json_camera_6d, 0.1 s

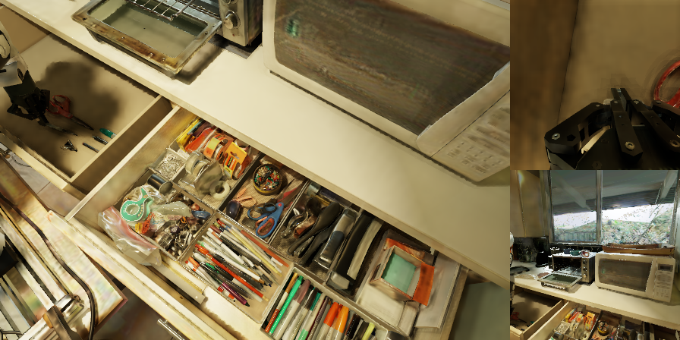R -676 -155 878, -6 67 74, 31 -70 65, 7. Camera 757, 0 -45 -89
{"arm": {"position": [-0.676, -0.155, 0.878], "rotation": [-0.949, -0.268, 0.164, 0.309, -0.696, 0.648], "gripper": 0.007}}

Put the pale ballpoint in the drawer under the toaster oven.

{"arm": {"position": [-0.676, -0.155, 0.880], "rotation": [-0.949, -0.270, 0.163, 0.310, -0.696, 0.647], "gripper": 0.000}}
